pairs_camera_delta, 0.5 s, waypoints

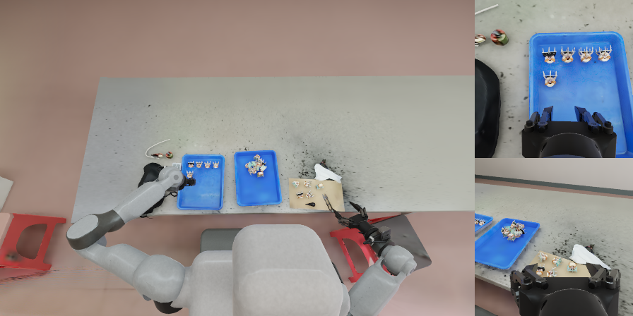R 479 220 1106, -31 -47 83, 93 -33 16, 89. L -253 131 1295, 8 14 99, 100 3 -9, 43. Camera 1336, 0 -40 -92

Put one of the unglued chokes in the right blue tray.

L: position x=-24 y=-43 z=+38 rotation rx=-5.4 ry=-5.1 rz=-0.7
